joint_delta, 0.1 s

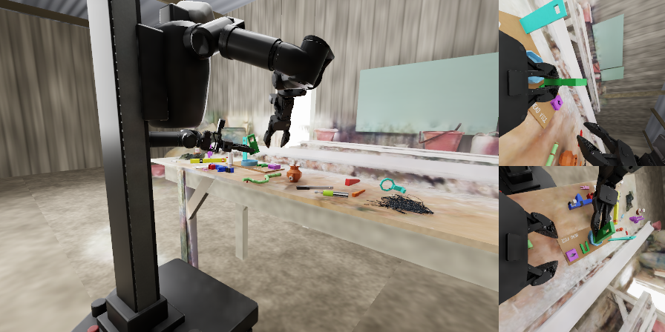R joints -34 -67 39 -129 -60 61 8, 422 -181 134, 38 43 -82, 81 -58 7, 60. L joints 8 16 -23 -107 0 9 -12, 476 -1 102, 78 -60 -18, -62 -78 -12, 16. Camera -577 -840 258, 76 62 -18, 63 -77 0

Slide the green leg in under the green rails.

R500500500500500500500501 L515484461449514592598484
